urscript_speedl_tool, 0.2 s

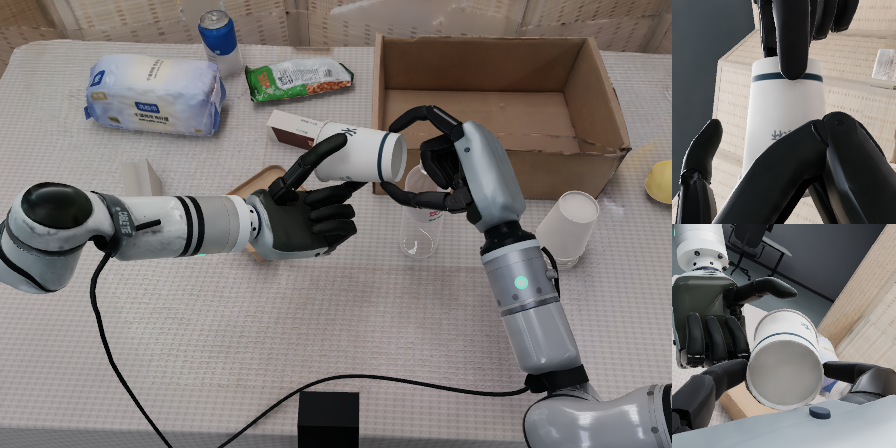R 45 463 387, -97 7 24, 18 -48 86, 54, tips -1 96 123, -13 138 143, -18 80 87, -32 84 75, -49 86 65. L 2 473 396, 58 -42 70, 32 91 28, 93, tips 25 73 138, 40 153 144, 31 82 79, 47 86 69, 60 82 58. Camera 729, -3 84 55, 100 4 0

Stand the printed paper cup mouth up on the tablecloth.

speedl(in_tool([0.000, 0.000, 0.000, 0.00, 0.00, 0.00]), a=5) # right
rq_move(123) # right
set_thumb([0.000, 0.000, 0.000]) # right
set_index([0.000, 0.000, 0.000]) # right
set_middle([0.000, 0.000, 0.000]) # right
set_ring([0.000, 0.000, 0.000]) # right
set_little([0.000, 0.000, 0.000]) # right
speedl(in_tool([-0.004, 0.005, -0.003, 0.01, -0.05, 0.02]), a=5) # left
rq_move(113) # left
set_thumb([-0.011, 0.045, -0.027]) # left
set_index([0.007, -0.058, 0.005]) # left
set_middle([0.000, 0.000, 0.000]) # left
set_ring([0.000, 0.000, 0.000]) # left
set_little([0.000, 0.000, 0.000]) # left
